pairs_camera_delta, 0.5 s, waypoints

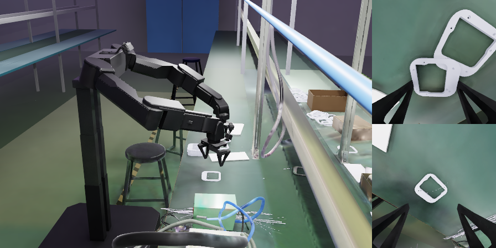R 122 160 1675, 0 94 34, 63 26 -73, 99. L 192 77 2100, 0 95 30, -86 15 -49, 86. Camera 809, 0 -94 -34

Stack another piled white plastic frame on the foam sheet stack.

R: position x=-1 y=+2 z=+1 rotation rx=+0.3 ry=+0.0 rz=+0.5 grip=+1 | L: position x=-17 y=-48 z=-36 rotation rx=+0.1 ry=+5.7 rz=+1.2 grip=-7
